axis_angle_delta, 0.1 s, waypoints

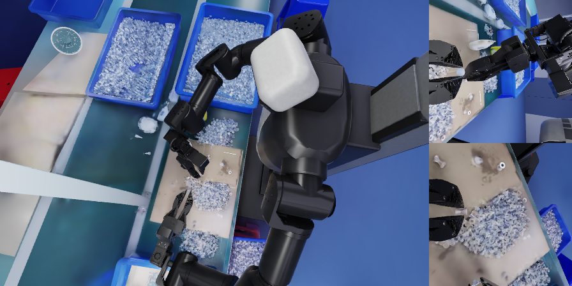R 287 148 68, -36 28 -89, 51 86 7, 12. L 316 245 129, -15 -94 -29, -99 16 0, 13. Camera 192 299 1047, 6 -30 -95, -98 -19 0

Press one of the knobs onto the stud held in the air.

right position: 0.2 0.8 0.9; rotation: 0.34 0.23 -0.91 13.0; gripper: 0.0
left position: 0.0 0.0 0.0; rotation: -0.84 0.53 0.09 0.7; gripper: 0.0
